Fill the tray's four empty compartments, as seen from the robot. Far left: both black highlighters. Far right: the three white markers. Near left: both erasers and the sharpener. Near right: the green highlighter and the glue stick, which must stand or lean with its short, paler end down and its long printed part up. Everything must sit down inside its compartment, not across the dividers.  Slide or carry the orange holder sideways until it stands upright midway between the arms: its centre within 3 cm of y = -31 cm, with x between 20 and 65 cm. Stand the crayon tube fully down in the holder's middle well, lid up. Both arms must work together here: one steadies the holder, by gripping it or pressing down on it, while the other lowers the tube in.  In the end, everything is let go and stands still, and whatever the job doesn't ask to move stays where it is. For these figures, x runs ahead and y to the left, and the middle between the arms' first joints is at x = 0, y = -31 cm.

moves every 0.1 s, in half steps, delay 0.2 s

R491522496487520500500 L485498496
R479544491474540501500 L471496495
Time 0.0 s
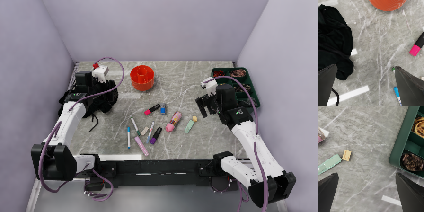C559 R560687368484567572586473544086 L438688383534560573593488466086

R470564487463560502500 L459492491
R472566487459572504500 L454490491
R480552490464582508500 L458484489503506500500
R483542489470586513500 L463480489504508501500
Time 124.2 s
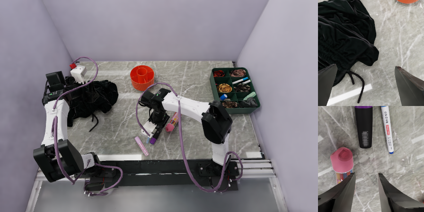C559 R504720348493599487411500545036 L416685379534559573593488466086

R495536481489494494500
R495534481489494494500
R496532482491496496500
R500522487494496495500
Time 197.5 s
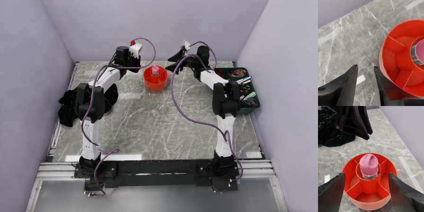C559 R511683429402504521521501598065 L471701441547549573585499447025

L506458502510502497500
L505468504508502499500
L505482504506500499500
L504492505
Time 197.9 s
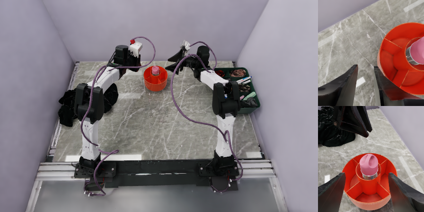C559 R511683429402504521521501598065 L471697440549546574584500445025

L502500504
hold
L499500504
hold
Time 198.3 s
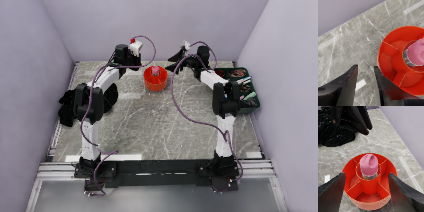C559 R511683429402504521521501598065 L472696441549545575583500445025

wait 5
L499506502
L500508500
L500508500
L500508500
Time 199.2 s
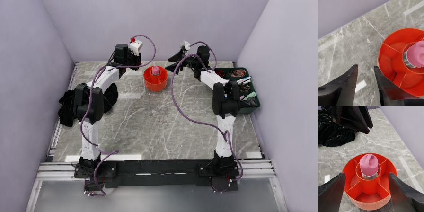C559 R511683429402504521521501598065 L472695441549545575583501445025

L500508500
L500508500
L500508500
L500508500
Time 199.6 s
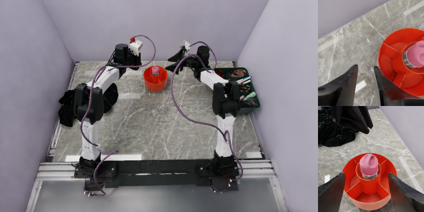C559 R511683429402504521521501598065 L472695441549545575583501445025

L500508500
L500508500
L500506500
L500506500
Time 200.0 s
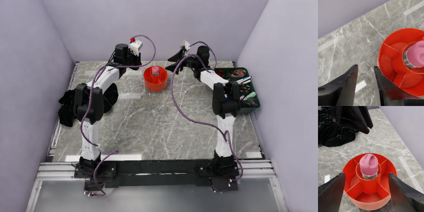C559 R511683429402504521521501598065 L472695441549545575583501445025

L500506500
L500506500
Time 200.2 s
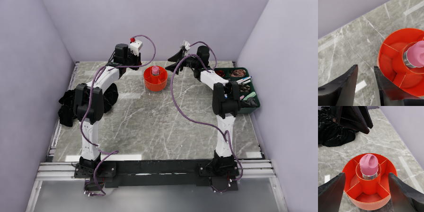C559 R511683429402504521521501598065 L472695441549545575584501445025

done
